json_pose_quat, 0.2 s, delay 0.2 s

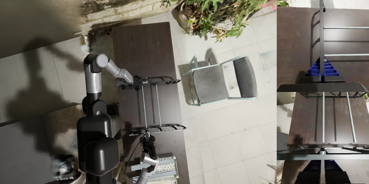R 315 -52 122, -1 55 -84, 100 1 -1, 11. L 314 368 127, 50 -4 -87, 0 -100 5, 9. Camera 277 219 1428, 0 6 -100, 100 -10 -1
{"right": {"position": [0.315, -0.052, 0.122], "rotation": [0.205, -0.675, -0.680, -0.199], "gripper": 0.011}, "left": {"position": [0.314, 0.368, 0.127], "rotation": [0.023, 0.966, 0.007, 0.258], "gripper": 0.009}}

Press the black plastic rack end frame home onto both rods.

{"right": {"position": [0.317, -0.042, 0.124], "rotation": [0.203, -0.676, -0.680, -0.200], "gripper": 0.000}, "left": {"gripper": 0.000}}
